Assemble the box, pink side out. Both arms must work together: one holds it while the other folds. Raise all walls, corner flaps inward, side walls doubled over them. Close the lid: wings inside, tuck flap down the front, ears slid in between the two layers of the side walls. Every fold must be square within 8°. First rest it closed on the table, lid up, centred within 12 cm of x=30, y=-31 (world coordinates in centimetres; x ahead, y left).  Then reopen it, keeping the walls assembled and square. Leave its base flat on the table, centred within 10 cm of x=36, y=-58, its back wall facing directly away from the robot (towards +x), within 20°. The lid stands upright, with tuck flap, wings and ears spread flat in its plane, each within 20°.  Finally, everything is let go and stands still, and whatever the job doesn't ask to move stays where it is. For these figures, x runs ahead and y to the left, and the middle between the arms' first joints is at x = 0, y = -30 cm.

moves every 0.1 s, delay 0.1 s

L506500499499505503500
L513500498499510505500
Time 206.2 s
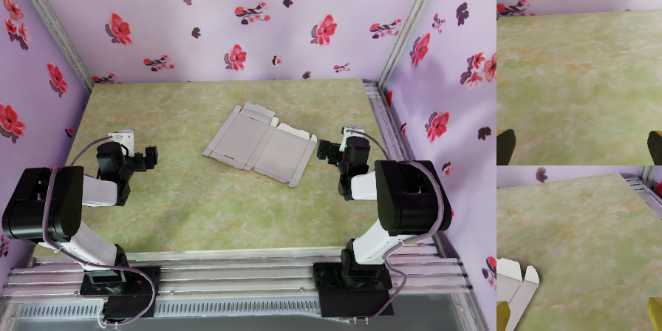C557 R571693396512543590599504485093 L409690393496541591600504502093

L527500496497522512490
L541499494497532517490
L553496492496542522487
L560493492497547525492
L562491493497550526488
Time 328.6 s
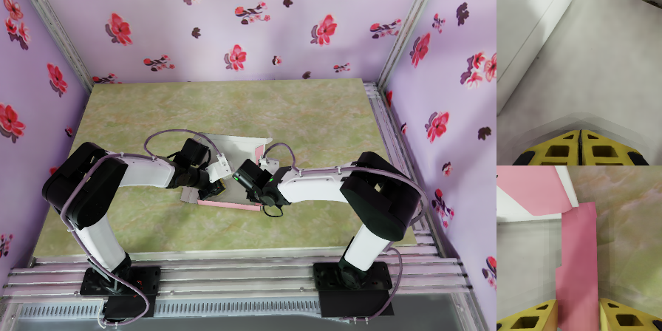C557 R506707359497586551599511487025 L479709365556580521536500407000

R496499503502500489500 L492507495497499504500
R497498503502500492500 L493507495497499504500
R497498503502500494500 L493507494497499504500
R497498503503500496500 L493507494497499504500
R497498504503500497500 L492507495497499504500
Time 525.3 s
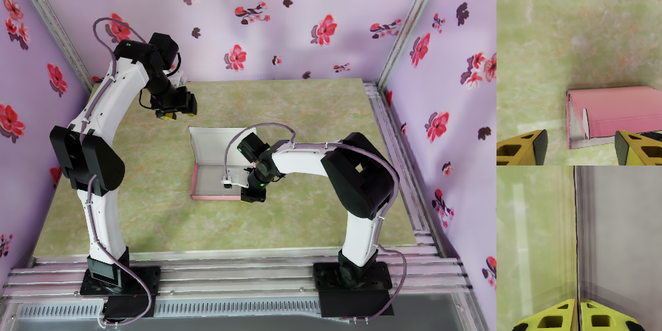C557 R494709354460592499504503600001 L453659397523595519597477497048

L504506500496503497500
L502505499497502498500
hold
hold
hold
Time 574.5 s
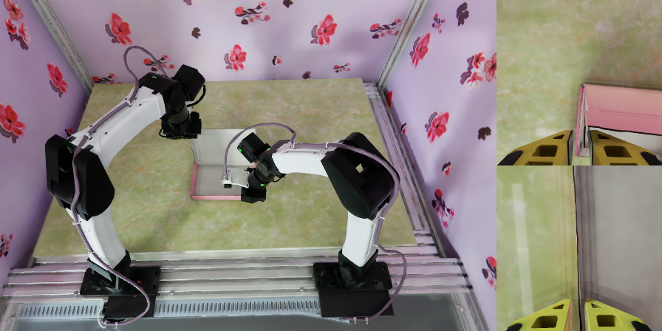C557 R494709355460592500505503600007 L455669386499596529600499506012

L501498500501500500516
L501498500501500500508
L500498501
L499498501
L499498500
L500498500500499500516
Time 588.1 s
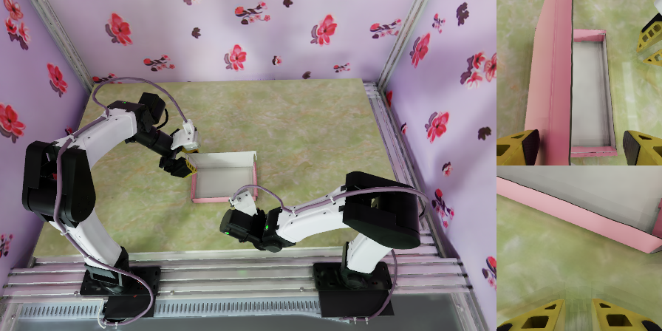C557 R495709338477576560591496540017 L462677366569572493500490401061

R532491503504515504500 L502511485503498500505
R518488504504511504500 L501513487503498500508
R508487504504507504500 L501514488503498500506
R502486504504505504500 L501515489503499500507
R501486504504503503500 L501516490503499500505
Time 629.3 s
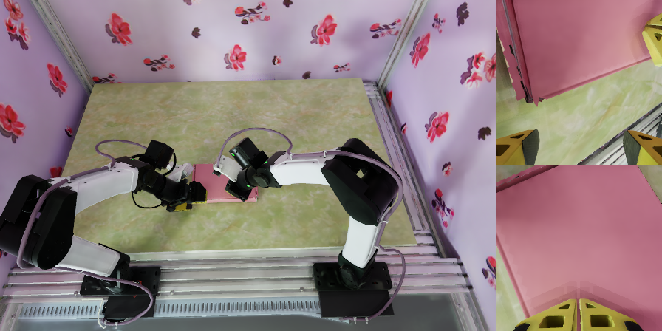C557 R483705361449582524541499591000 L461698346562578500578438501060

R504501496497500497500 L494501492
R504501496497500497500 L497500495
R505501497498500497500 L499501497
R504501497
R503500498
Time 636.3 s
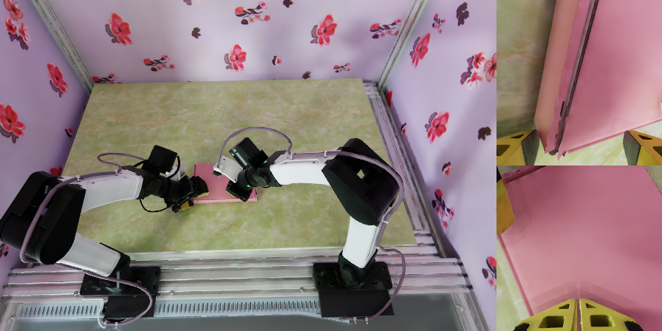C557 R484705360450584523540499592000 L460705354556581518576441528060

R500505500 L506495496501502496500
R500505500 L505495496501502496500
R500505500 L506494496501502496500
R500505500 L506494496501502496500
R500505500 L505495497501502496500
R500505500 L505495497501501496500
R500505500 L505495498501501497500
R500505500 L504496498500501497500
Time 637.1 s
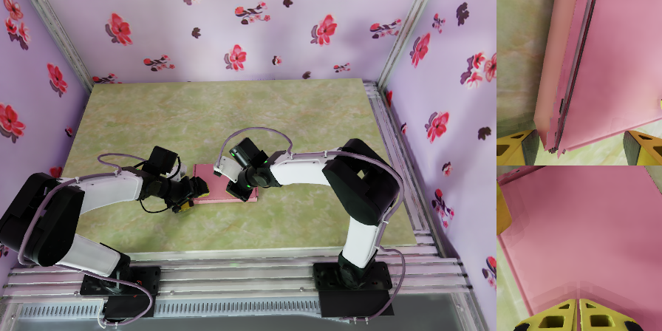C557 R484705360450584523540499592000 L461704354556581519576441527060

R499505501 L504497499
R499505501 L503497500
R499505501 L503498500
R499505501 L503498500
R499505501 L502498500
R499505501 L502498500
R499505501 L502498500
R499505501 L501498501
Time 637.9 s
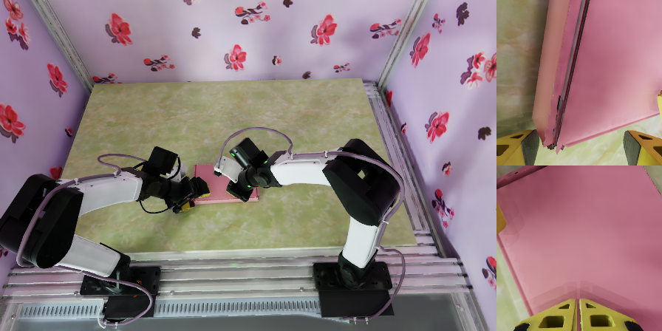C557 R484705360450584523540499592000 L462704353558580518575440527060

R499505501
R499505501
R498505501
R498505501
R498505501
R498505501
R498505501
R498505501
R498505501 L500500502
R498505501 L500500502
R498505501 L500500503
R498505501 L500500504
R498505501 L501499505
R498505501 L502499505
R498505501 L503499506
R498505501 L504499506
R498505501 L505498506
R498505501 L505498506
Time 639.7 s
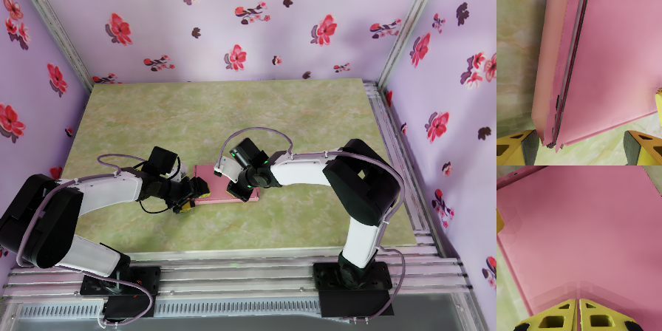C557 R484705360450584523540499591000 L462704353559579518574439527060

R498505501 L505498506
R498505501 L505498506
R498505501 L505498506
R498505501 L505498505
R498505501 L503499504
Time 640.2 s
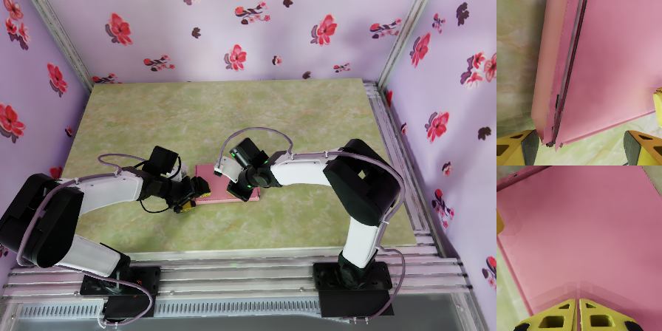C557 R484705360451584524541498591000 L463703353559579517574439528060

R497505500 L501500502
R497505500 L499501500
R497505500 L499501499
R497505500 L499501499
R497505500 L498501498
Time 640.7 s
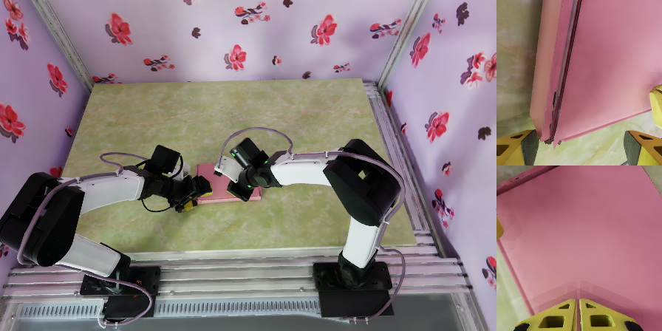C557 R485705361451584524541498591000 L464703353559579517574438527060

R497505500 L498500497
R497505500 L498500496
R497505500 L498500495
R497505500 L498500494
R497505500 L498500494
R496505500 L497500493
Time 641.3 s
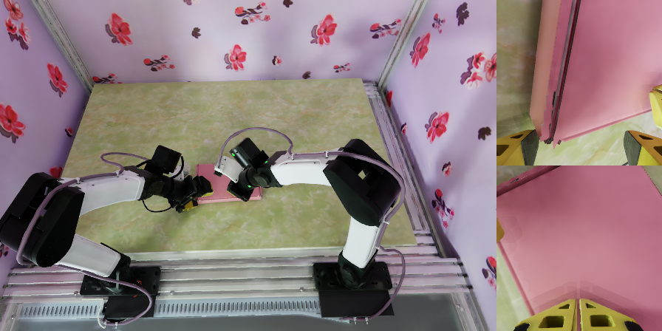C557 R485705361451584524541498591000 L464703353559579518574439527060

R497505500 L497500493
R496504500 L497500493
R496504500 L497500493
R496504500 L497500493
R496505500 L497501494
R496505500 L497503495
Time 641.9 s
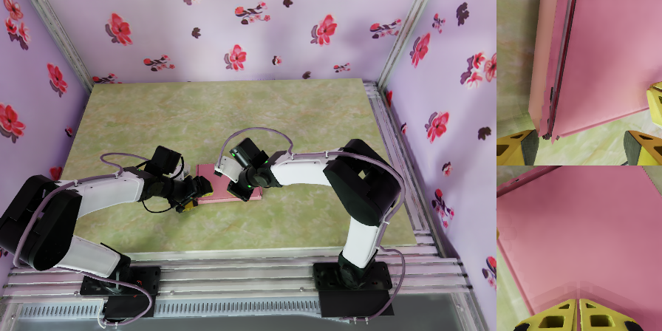C557 R485705361451584524541498591000 L464702353559579519574438526060

R496505500 L496505496
R496505500 L496506496
R497504500 L496506496
R496504500 L496506496
R496504500 L496505497
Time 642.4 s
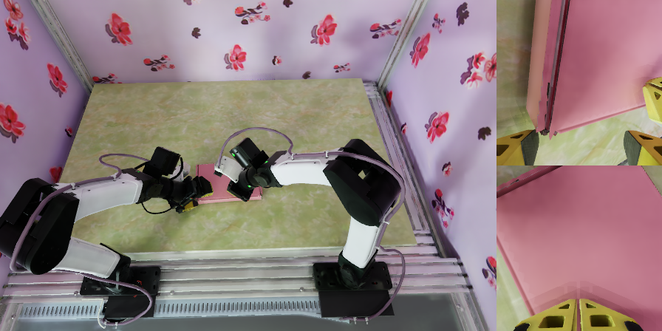C557 R485705361451584524541498591000 L464701353560578520574437525060

R497505500 L497505497
R496504500 L497505497
R497505499 L497505497
R497505499 L497505497
R498505499 L497505497
R498505499 L497505497
R498505499 L497505497
R498505499 L497504497
R498505499 L496505499
R498505499 L496505499
R498505499 L496504499
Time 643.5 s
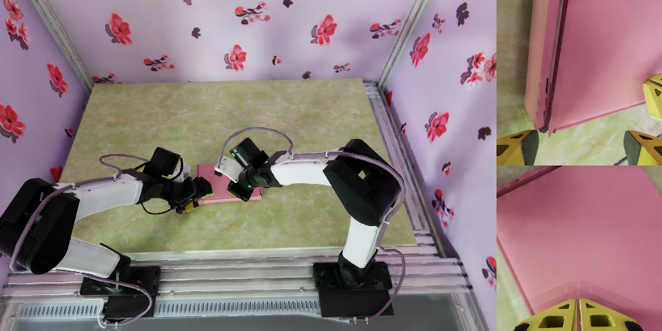C557 R485705361451584524541498591000 L465702352560578518573437526060

R498505499 L497503499
R498505499 L497502500
R498505499 L497502500
R498505499 L497502500
R498505499 L497502500
R498505499 L497502500
R498505499 L498501501
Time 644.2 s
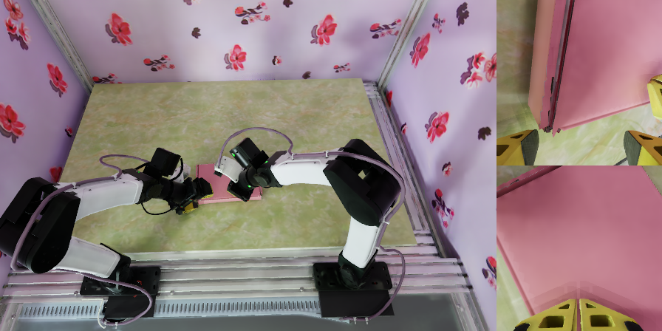C557 R485705361451584524541498591000 L464702351560578518574438526060

R498505499
R498505499
R497505499
R498505499
R498505499 L499498498
R498505499 L498497496
R498504499 L496495491
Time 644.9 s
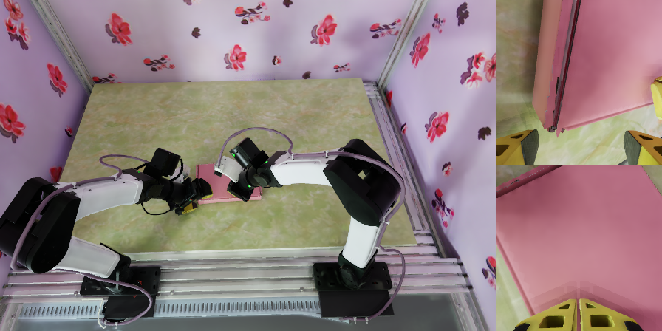C557 R485705361451584524541498591000 L464703351559579518574439527060

R498503499 L494492487
R498503499 L493489485507501502500
R497502499 L493488484512502505500
R497502500 L492490484521504511493
R497501500 L491493486527505517493
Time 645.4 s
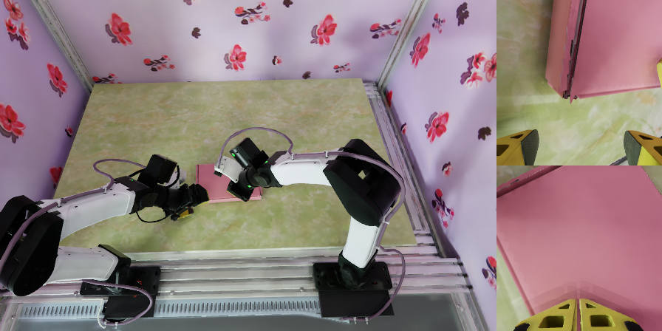C557 R485705361451584524541498591000 L462701345557580521577440521059

R497501500 L489495490533505521490
R496501500 L487496495537504524494
R497501500 L488499504537502527494
R497501500 L490501511536501528500
R497501500 L496504521531498528500
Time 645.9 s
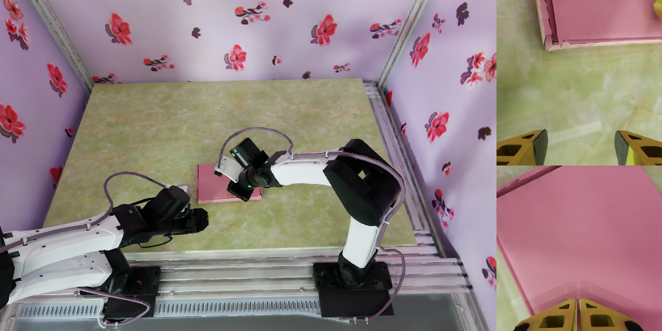C557 R485705361451584524541498591000 L462701335540581543591461489047

R497501500 L501506526529497527500
R497501500 L506501529524496520500
R497502500 L515490531522497511500
R497501500 L515488529516497502500
R496501500 L512490526512498498500
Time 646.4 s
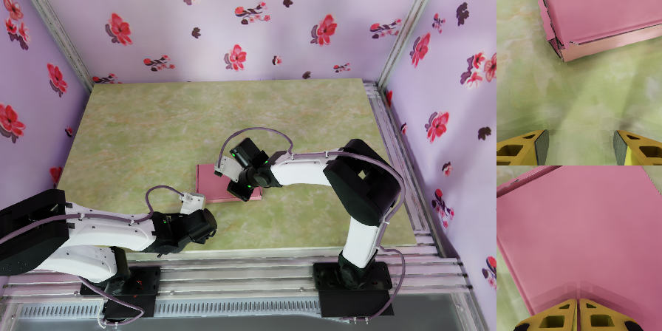C557 R485705361451584524541498591000 L462709339512578562598499482046

R497501500 L509492522508499497500
R497501500 L508494521507499497500
R497502500 L507495517505499498500
R497502500 L506495513504500498500
R497501500 L505495509503500498500
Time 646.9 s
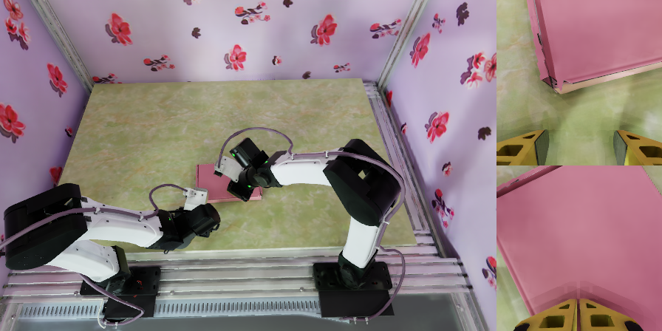C557 R485705361451584524541498591000 L463709344512575565598499482046

R497502500 L505495507503500498500
R497502500 L505495506503500498500
R497501500 L505495505503500498500
R497501500 L505495505503500498500
R496501500 L505495505502499498500
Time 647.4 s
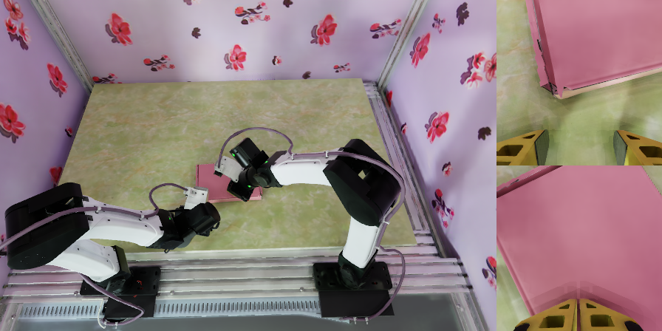C557 R485705361451584524541498591000 L463709344513574566598500482046

R496501500 L503496505
R497502500 L503496504
R497501500 L503496504
R497501500 L503496503
R497502500 L503496502
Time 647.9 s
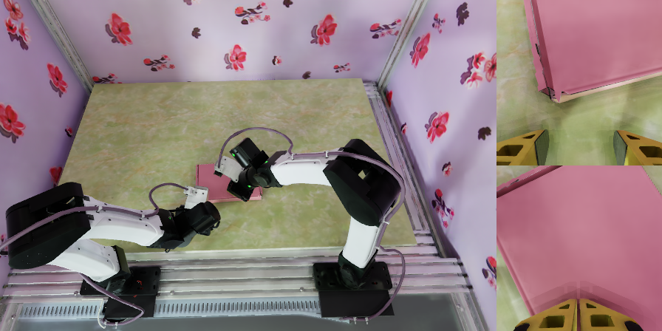C557 R485705361451584524541498591000 L463709345513574566598499482046

R497502500 L502497502
R497501500 L501498501
R497501500
R497502500
R497501500
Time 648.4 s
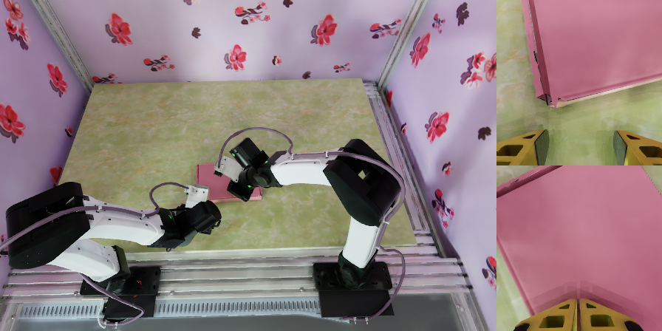C557 R485705361451584524541498591000 L464708346513573567598498482046

R497500500
R497499500
R498496501498498501500
R499492502498496501500
R500491502499495501500 L499501500
R499489502498495501500
R502489504499497502500 L499501503
R505489506 L499500505
R508490508 L499500508
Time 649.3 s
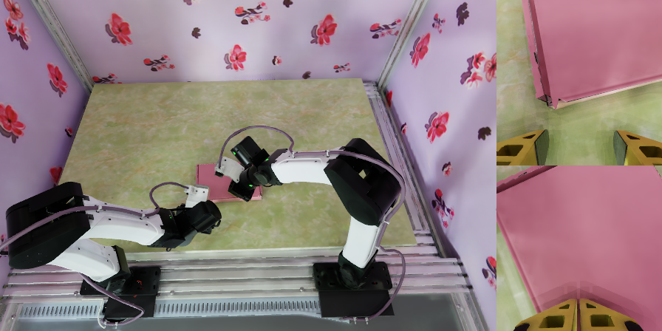C557 R486705360451585520537500593000 L464708346513573567599498483046

R512491510 L500500509
R512494510 L502500509
R511496510 L504500508500503499500
R509499509503501500500 L507499506500504498500
R509503508504502499500 L508499503499504497500
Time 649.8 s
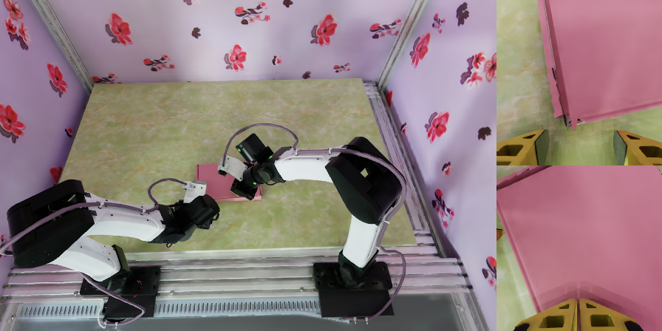C557 R487705360448584516534503594000 L462708349509572568599501485046

R509504508504502499500 L508500501499503497500
R509506509504503498500 L508500500498503497500
R509506509503503498500 L509500500498503497500
R509506508503503497500 L510501500498503497500
R509506507502503497500 L510501500499503498500
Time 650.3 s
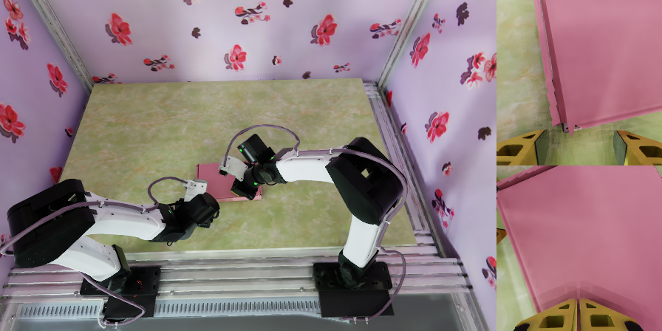C557 R487705360446583517533503594000 L462707350511572568599500484046

R509506507502503497500 L509501500
R509506507502503497500 L509500500
R509506507502503497500 L509500499
R509506507502503497500 L508500499
R509506507502503497500 L507500499
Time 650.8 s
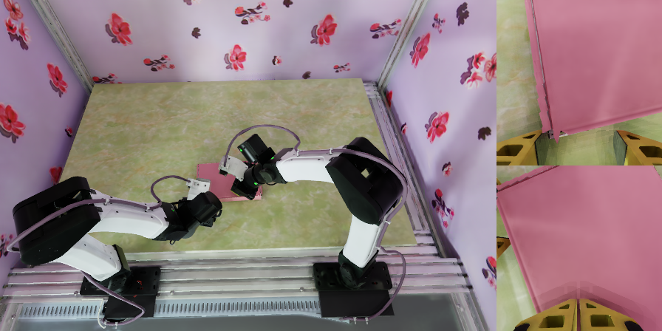C557 R487705361446582517534502594000 L464708351511573568599500484046

R509506506502503497500 L506500498
R509506506502503497500 L506499498
R509506506502503497500 L506499497
R509506506501503497500 L507499496
R509506506501503497500 L507499495
